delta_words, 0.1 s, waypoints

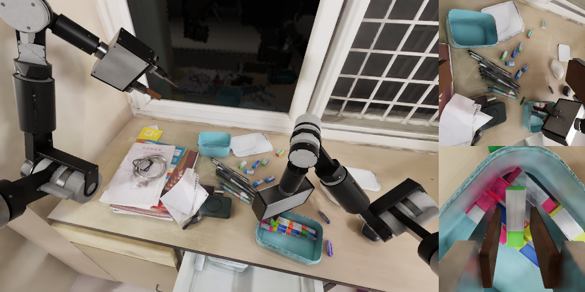R 158 589 304, -3 100 6, 93 0 38, 19. L -152 289 533, 66 70 26, 75 -63 -22, 74. Base. Camera 629, 0 69 72, 100 0 0

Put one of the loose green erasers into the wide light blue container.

R down 1 tipaway 0 close 1 L right 1 up 1 away 1 tipleft 1 B499500499
